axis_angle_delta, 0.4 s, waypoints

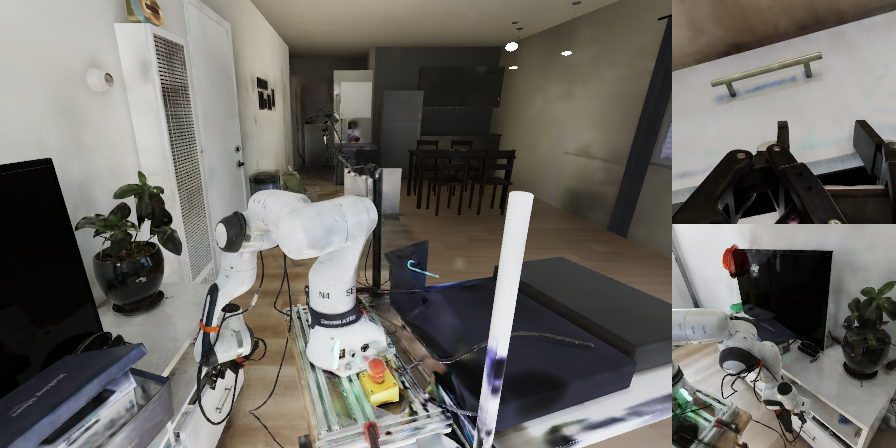R 340 -395 282, 22 -10 -97, 55 83 4, 51. Camera 170 668 1247, -25 -91 -33, -96 26 0

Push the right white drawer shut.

position: 2.1 -1.8 -0.9; rotation: -0.79 -0.60 0.11 3.2; gripper: 5.2
